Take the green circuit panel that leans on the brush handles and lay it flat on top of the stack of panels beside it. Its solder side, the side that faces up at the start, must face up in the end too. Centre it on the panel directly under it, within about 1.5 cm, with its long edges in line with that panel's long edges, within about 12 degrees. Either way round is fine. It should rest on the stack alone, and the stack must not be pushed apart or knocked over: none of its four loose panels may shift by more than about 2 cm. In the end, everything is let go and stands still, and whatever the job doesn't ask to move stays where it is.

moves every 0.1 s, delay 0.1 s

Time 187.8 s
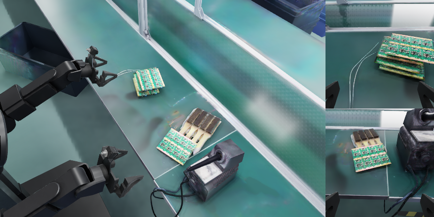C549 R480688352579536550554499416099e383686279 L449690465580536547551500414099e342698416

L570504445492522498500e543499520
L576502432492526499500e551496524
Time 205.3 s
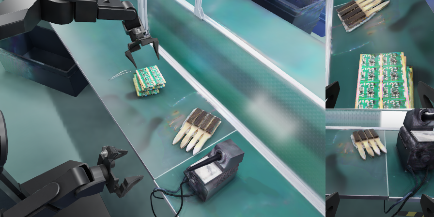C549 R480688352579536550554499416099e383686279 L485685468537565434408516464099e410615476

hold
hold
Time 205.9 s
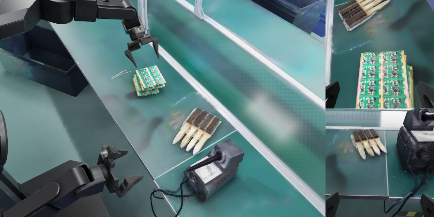C549 R480688352579536550554499416099e383686279 L485685469538565434408516464099e410614476

hold
hold
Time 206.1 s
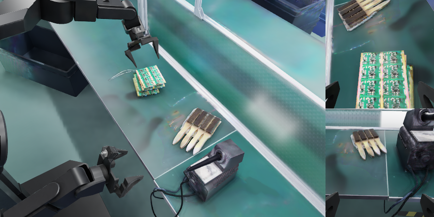C549 R480688352579536550554499416099e383686279 L485685469538565434408516464099e410614476

hold
hold
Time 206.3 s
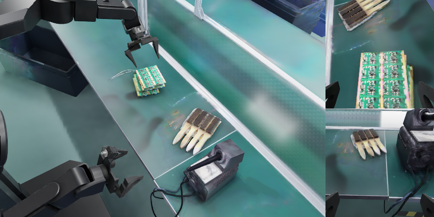C549 R480688352579536550554499416099e383686279 L485685469538565434408516464099e410614476

hold
hold
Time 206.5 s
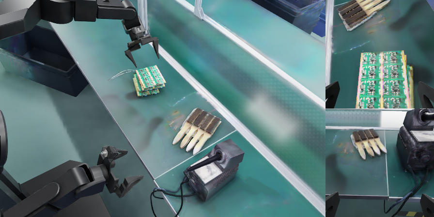C549 R480688352579536550554499416099e383686279 L485685469538565434408516464099e410614476

hold
hold
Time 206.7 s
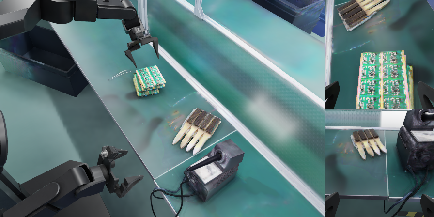C549 R480688352579536550554499416099e383686279 L485685469538565434408516464099e410614476

done
